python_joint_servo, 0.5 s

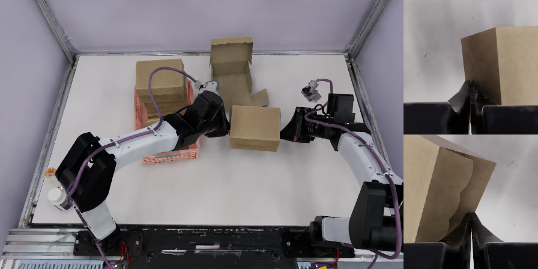R joints -5 75 47 -24 -41 5, 303 -212 136, 51 63 -59, 29 -77 -56, 1. L joints -47 99 69 -8 -7 -43, 328 -48 139, 61 -49 -62, -19 -85 49, 0. Camera -175 11 956, 50 2 -87, 1 -100 -2
right.servo_j([-0.082, 1.315, 0.828, -0.411, -0.722, 0.080])
right.gripper.move(0.001)
left.servo_j([-0.814, 1.729, 1.207, -0.143, -0.116, -0.749])
left.gripper.move(0.000)

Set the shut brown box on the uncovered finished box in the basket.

right.servo_j([0.260, 1.269, 0.885, -0.323, -0.524, 0.406])
right.gripper.move(0.003)
left.servo_j([-0.678, 1.432, 1.018, -0.185, 0.112, -0.682])
left.gripper.move(0.003)
